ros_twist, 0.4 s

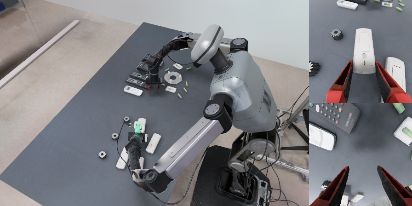R 442 -110 83, -4 8 -100, -88 -48 0, 59. L 384 231 52, 23 -71 -67, -95 -32 2, 49. Camera 25 835 1167, 26 -59 -76, -91 -40 0

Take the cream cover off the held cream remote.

right_twist: {linear: {x: 0.000, y: 0.000, z: 0.000}, angular: {x: 0.00, y: 0.00, z: 0.00}}
right_gripper: {position: 0.059}
left_twist: {linear: {x: -0.021, y: -0.240, z: -0.001}, angular: {x: 0.01, y: -0.01, z: 0.27}}
left_gripper: {position: 0.005}
